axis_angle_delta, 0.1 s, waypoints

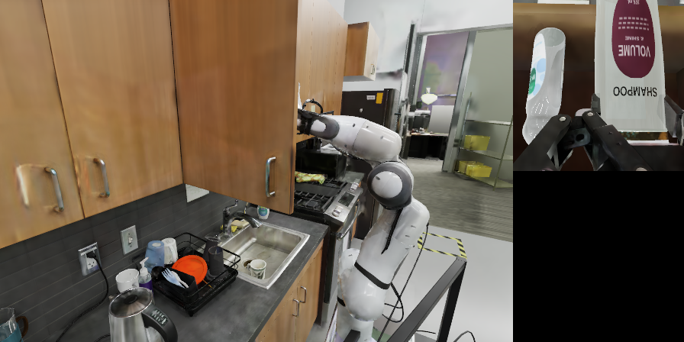R 562 -138 679, 81 -6 -58, 6 100 -2, 59. Camera -34 741 802, 45 -85 -27, -88 -47 0

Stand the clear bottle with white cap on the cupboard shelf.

position: 0.9 0.7 3.5; rotation: 0.20 -0.80 -0.57 2.7; gripper: 1.9
